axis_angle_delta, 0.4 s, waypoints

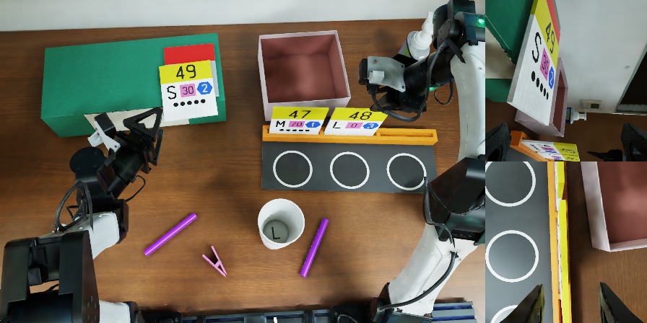R 417 -256 188, 12 41 -90, 99 -9 9, 35. L 396 186 159, 84 -53 -14, 11 -10 99, 72. Camera 26 38 897, 35 -2 -93, -4 -100 1

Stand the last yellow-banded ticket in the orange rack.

right position: 0.0 0.0 0.0; rotation: 0.05 -0.69 -0.72 0.1; gripper: 3.6
left position: 0.4 -0.2 -2.0; rotation: -0.89 0.46 -0.07 6.9; gripper: 7.4
